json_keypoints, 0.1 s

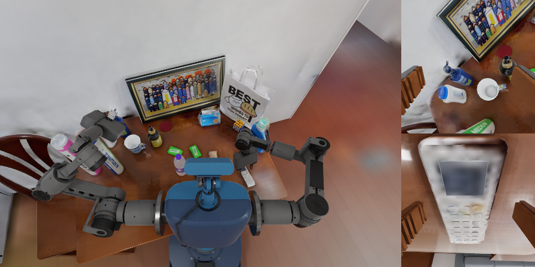R 285 -237 37, -32 -14 -94, 39 -92 1, 68. L 374 398 458, 77 -2 -63, -34 -85 -40, 68. Camera -141 26 1219, 50 0 -87, 0 -100 0
{"right": {"points": [322.9, -220.3, 149.6, 267.7, -196.6, 36.8, 302.3, -277.6, 37.2]}, "left": {"points": [280.9, 399.7, 533.7, 358.7, 360.3, 440.2, 389.0, 435.1, 475.3]}}

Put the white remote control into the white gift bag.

{"right": {"points": [317.4, -219.4, 132.1, 261.7, -195.8, 19.5, 296.8, -276.5, 19.6]}, "left": {"points": [280.9, 399.6, 533.5, 358.6, 360.3, 440.0, 388.9, 435.0, 475.2]}}
